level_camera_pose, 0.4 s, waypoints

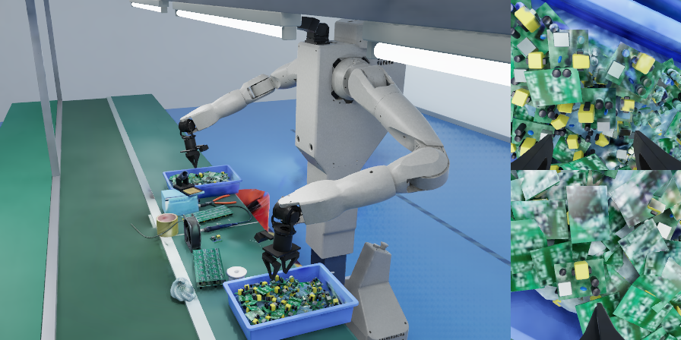R -307 841 2363, 19 97 -16, -62 -1 -78, 0. L 73 824 1323, -9 100 0, 74 6 67, 58. Camera 960, 0 34 94, 100 0 0
R423710841519597484438499422000 L518706581491600500574506567058

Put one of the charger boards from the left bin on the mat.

R424710840515597481423499436041 L518711580495600501573503569058
